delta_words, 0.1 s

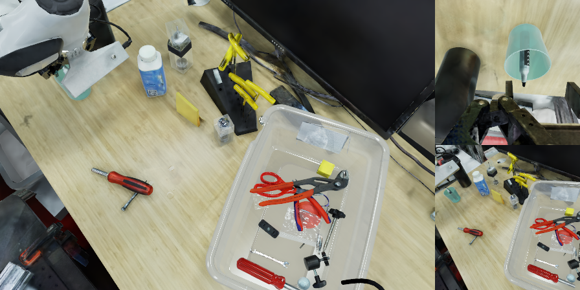R -349 658 547, -34 87 36, -71 1 -71, 62. Camera 813, 0 89 46, 100 0 0

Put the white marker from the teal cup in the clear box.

R left 9 down 36 away 18 cw 1 close 35
